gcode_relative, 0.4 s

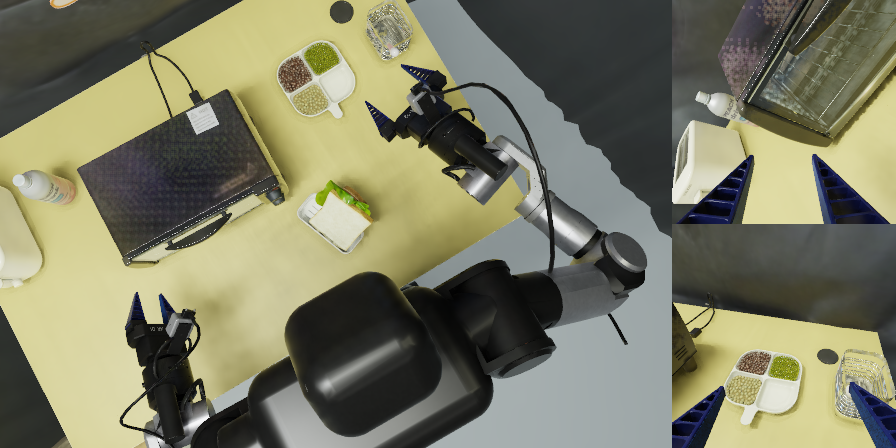R 438 -322 224, 92 25 -29, 27 -96 4, 103. L 307 314 188, 89 -13 -43, -42 -56 -71, 51. Camera 171 -48 1347, 7 -4 -100, -50 -87 0

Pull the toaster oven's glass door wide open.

T2 G91 G1 X-1.5 Y-22.0 Z1.3 A6.3 B-6.5 C-6.4 S50.2
